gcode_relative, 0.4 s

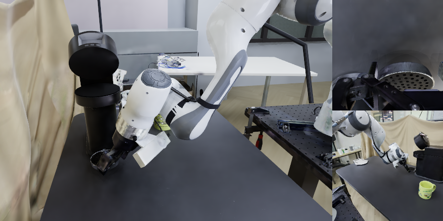R 779 -10 21, 38 -29 -88, 63 78 1, 84. Camera 719 602 460, -16 -90 -39, -98 17 0

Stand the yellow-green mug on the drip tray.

G91 G1 X-35.0 Y-14.2 Z48.9 A0.1 B0.1 C-2.6 S43.1
